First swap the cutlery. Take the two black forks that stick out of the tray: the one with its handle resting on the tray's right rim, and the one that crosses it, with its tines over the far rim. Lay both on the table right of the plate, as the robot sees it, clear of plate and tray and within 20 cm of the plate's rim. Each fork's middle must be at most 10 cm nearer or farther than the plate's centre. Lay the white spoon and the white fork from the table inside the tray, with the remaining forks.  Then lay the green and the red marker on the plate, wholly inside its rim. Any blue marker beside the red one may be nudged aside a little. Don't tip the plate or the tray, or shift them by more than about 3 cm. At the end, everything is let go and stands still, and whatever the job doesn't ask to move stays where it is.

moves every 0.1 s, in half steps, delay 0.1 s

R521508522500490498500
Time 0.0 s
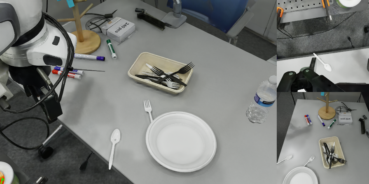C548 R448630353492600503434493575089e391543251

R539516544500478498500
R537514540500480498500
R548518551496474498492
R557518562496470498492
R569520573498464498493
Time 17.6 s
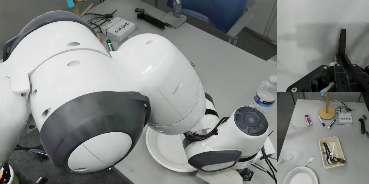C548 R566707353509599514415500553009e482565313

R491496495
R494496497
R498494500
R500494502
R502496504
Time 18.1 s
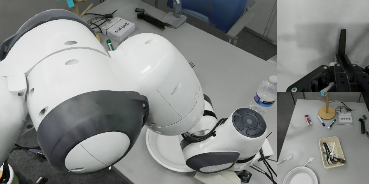C548 R564707352509599514415500553009e481564312

R502496504
hold
hold
hold
hold
R500502500498500500525
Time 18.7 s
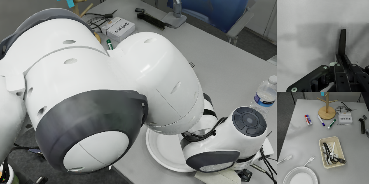C548 R565707353509599514415500553009e481564312

R500502500498500500525
R500502500498500500524
R500502500498500500514
hold
hold
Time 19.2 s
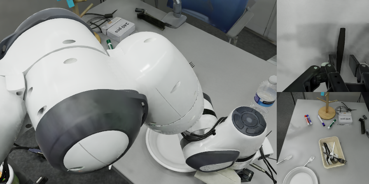C548 R564707353509599514415500553034e481564312

hold
hold
hold
hold
hold
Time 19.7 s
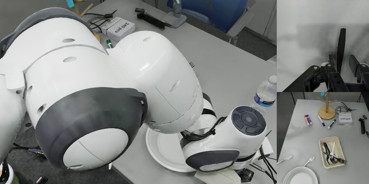C548 R564707353509599514415500553034e480562313

hold
R496470496
R489440491
R480402514500504500500
R468376536500508500500
R459392561500512500500
R455420578500514498500
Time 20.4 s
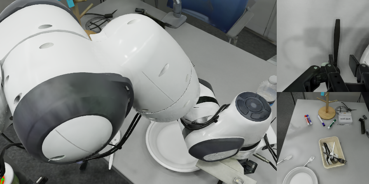C548 R564693358509599514417500556034e475558313

R457452581500514498500
R466480556500510498500
R472490554498512500500
R476488555498514498500
R478482569500514498500
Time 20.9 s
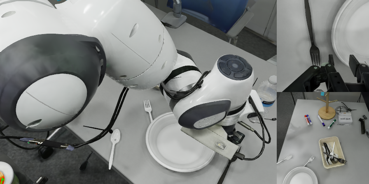C548 R557687372511599513422500563034e468553318

R483482560500510498500
R483482566500510498500
R486484568500512498500
R485484578500514498500
R489488564500510498500
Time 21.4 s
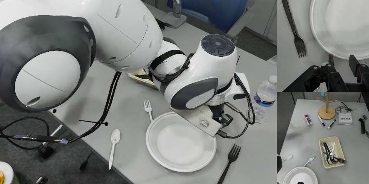C548 R552683386513598513428501569034e464554323

R488494568500510498500
R490498572500512498500
R489500582500514498500
R494504569500512498500
R494504573500512498500
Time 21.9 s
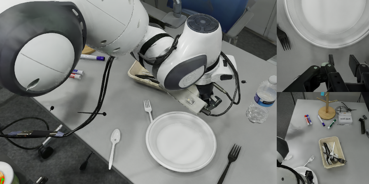C548 R547680401515598513434500575034e460555329

R495506577498512498500
R494504585498514498500
R496506571500510498500
R495508577500510496500
R495510579500512496500
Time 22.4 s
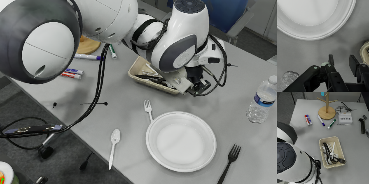C548 R543678415516598512440500580034e457559336

R494510587500514496500
R496512573500510498500
R495512577500510498500
R497514581500512496500
R494514589500514496500
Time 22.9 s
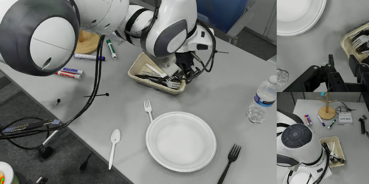C548 R539678427518598512446500584034e455563341

R497514575500512496500
R497516575500510496500
R500518568500510496500
R502516566500510498500
R503516560500508498500
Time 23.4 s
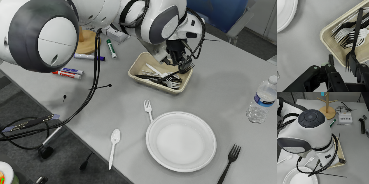C548 R535678440520597511452500588034e453569347

R506516552500506498500
R509516539
R510516531500504498500
R509516527
R507516525498504498500
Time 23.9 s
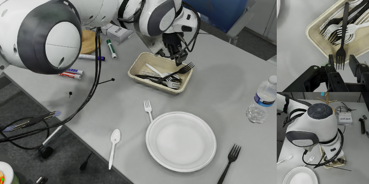C548 R534678447520597511455499589034e453574350

R505514526
R505514526500504498500
R505514526
R506516519
R510516513
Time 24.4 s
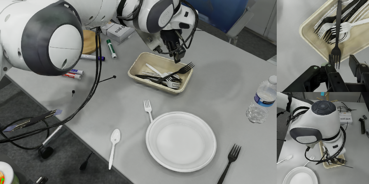C548 R533678451521597511457499590034e453577352

R511514507
R511514505
R508512503
R508512503
R506512503
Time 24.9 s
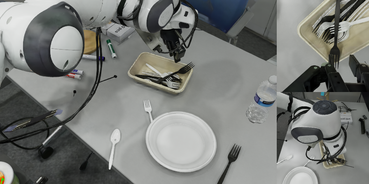C548 R534679452521597510457500590034e453579353

R506510503
R504506502
hold
hold
R500496500
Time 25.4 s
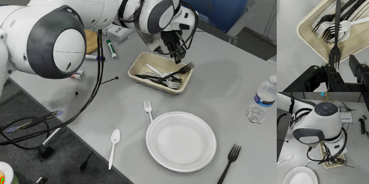C548 R534680452522597510457500590034e454580353

hold
hold
hold
hold
hold
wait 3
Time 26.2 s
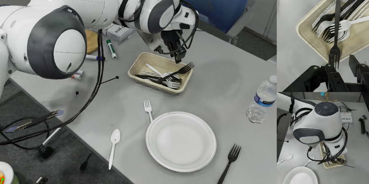C548 R534680452521597510457500590034e454581353

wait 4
R496526498
R494552501500502500500
R498572500
R504580504
R511574507
R514556513
R516542516
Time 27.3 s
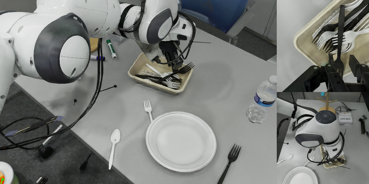C548 R533692450520598508458501591034e455585355

R516532520504500496500
R516526520506500495500
R516524520506500495500
R516524518506500495500
R516526518
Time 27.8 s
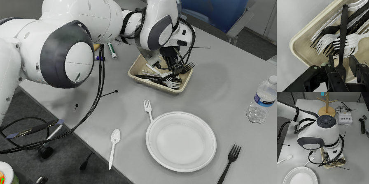C548 R534697451520598508458501591034e456589355

R514522517
R510518513
R507512509
R505508509
R505506509
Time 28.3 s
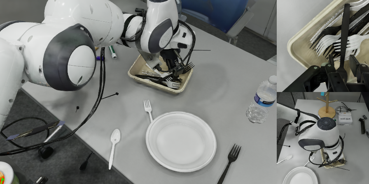C548 R534699451521597508458501591034e456591356

R505506507
R505506507
R505506507
R505506507
R505508506
R502506504
R502504502
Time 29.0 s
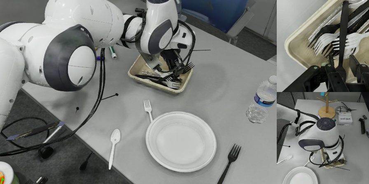C548 R535699452522597510458500591034e456591356

hold
hold
hold
hold
R500498500498500500467
R500498500498500500467
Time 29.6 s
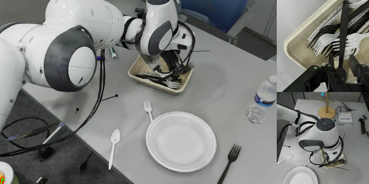C548 R535700452522597510458500591031e456592356

R500498500498500500469
R500498500498500500480
R500498500498500500489
R500500498498500500489
R500500498498500500489
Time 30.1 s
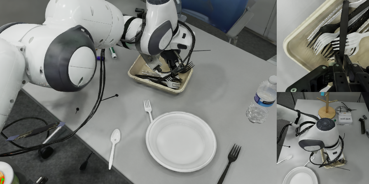C548 R535699452522597510458500591012e456592356

hold
hold
hold
hold
hold
